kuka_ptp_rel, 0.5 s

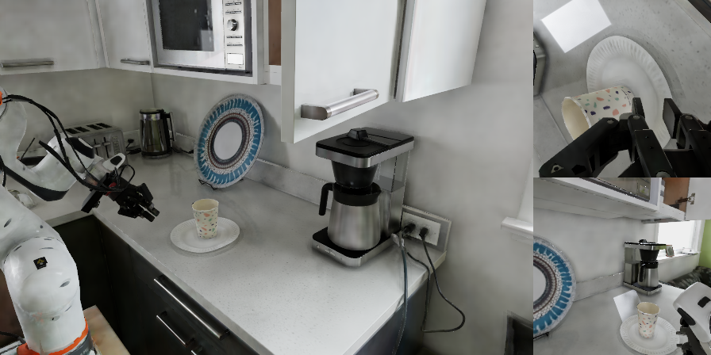R joints -2 -26 60 -148 -30 125 32, 339 242 110, 54 -50 -68, -41 54 -73, 24. Camera -63 -746 622, 62 70 -36, 75 -67 -1

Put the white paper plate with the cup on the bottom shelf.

PTP_REL {A1 -10.82, A2 6.21, A3 12.88, A4 1.64, A5 -9.86, A6 -1.88, A7 5.79}
GRIP(24.0)
